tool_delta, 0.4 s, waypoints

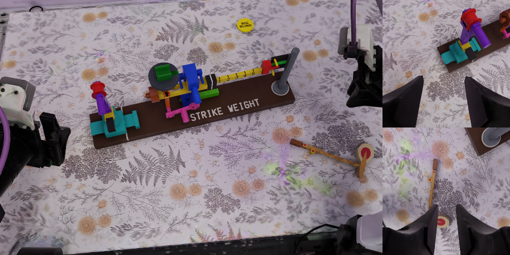R 312 613 352, -60 79 13, 24 2 97, 25. L -263 580 270, 18 44 88, 98 0 -20, 53. Camera 813, -1 91 42, 100 1 0

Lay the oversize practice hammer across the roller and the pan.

R380456547488486512501 L500500500500500500501
